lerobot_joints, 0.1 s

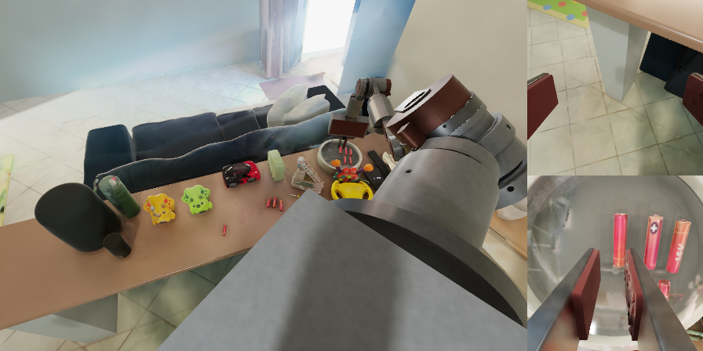R joints 116 -38 -64 -36 26 88 6, 312 -903 73, 0 -1 -100, -86 -51 1, 15. L joints -80 -89 102 -102 15 46 -18, 546 424 75, 74 1 -68, 1 -100 0, 84. Torso joints 364. Base. Head -49 52. Camera 41 -49 882, 41 -47 -78, -75 -66 0
{"right_j1.pos": 115.5, "right_j2.pos": -38.1, "right_j3.pos": -63.6, "right_j4.pos": -36.1, "right_j5.pos": 26.0, "right_j6.pos": 87.5, "right_j7.pos": 6.3, "right_grip.pos": 18, "left_j1.pos": -80.1, "left_j2.pos": -89.4, "left_j3.pos": 102.4, "left_j4.pos": -101.6, "left_j5.pos": 14.6, "left_j6.pos": 45.8, "left_j7.pos": -17.8, "left_grip.pos": 100, "t1.pos": 364.0, "forward.pos": 0.0, "left.pos": 0.0, "turn_left.pos": 0.0, "pan.pos": -48.7, "tilt.pos": 51.5}

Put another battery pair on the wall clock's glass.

{"right_j1.pos": 114.7, "right_j2.pos": -39.5, "right_j3.pos": -64.1, "right_j4.pos": -46.2, "right_j5.pos": 26.4, "right_j6.pos": 94.8, "right_j7.pos": 10.7, "right_grip.pos": 17, "left_j1.pos": -80.1, "left_j2.pos": -89.4, "left_j3.pos": 102.4, "left_j4.pos": -101.6, "left_j5.pos": 14.6, "left_j6.pos": 45.8, "left_j7.pos": -17.8, "left_grip.pos": 100, "t1.pos": 364.0, "forward.pos": 0.0, "left.pos": 0.0, "turn_left.pos": 0.0, "pan.pos": -48.6, "tilt.pos": 51.6}
